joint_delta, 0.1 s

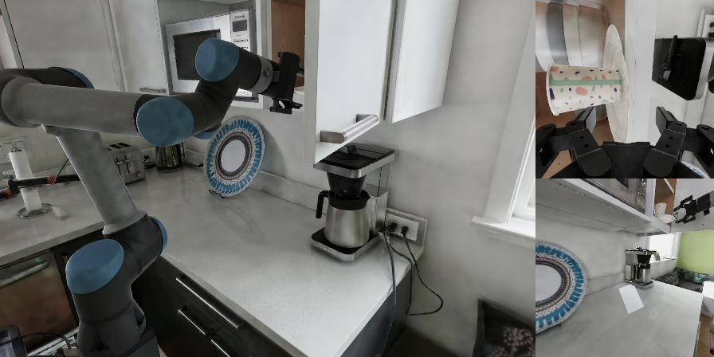R joints -245 -110 115 -152 -29 61, 486 -214 569, 96 0 -26, -26 1 -96, 67. Camera -190 -679 636, 71 61 -35, 64 -76 -3

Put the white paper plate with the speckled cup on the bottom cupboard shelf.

R480480505536517476518
